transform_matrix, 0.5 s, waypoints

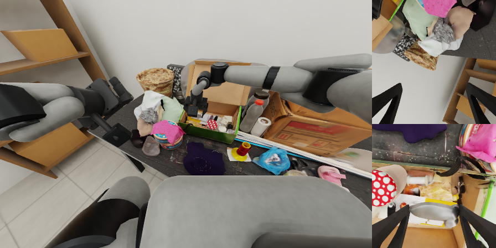R 489 13 143, -1 -2 -100, 23 97 -2, 70. L 325 267 324, 79 0 -61, -35 82 -46, 89. Base. Camera 63 60 508, 70 1 -71, 0 -100 -1
right matrix: -0.973 0.232 -0.011 0.489 0.232 0.973 -0.016 0.013 0.007 -0.018 -1.000 0.143; gripper: 0.070
left matrix: -0.498 -0.349 0.794 0.325 -0.575 0.818 -0.001 0.267 -0.649 -0.456 -0.609 0.324; gripper: 0.089
base: 0.000 0.000 0.000

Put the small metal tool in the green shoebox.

right matrix: -0.973 0.230 -0.007 0.493 0.230 0.973 -0.007 0.020 0.005 -0.008 -1.000 0.099; gripper: 0.029
left matrix: -0.500 -0.350 0.792 0.325 -0.574 0.819 0.000 0.267 -0.648 -0.455 -0.610 0.324
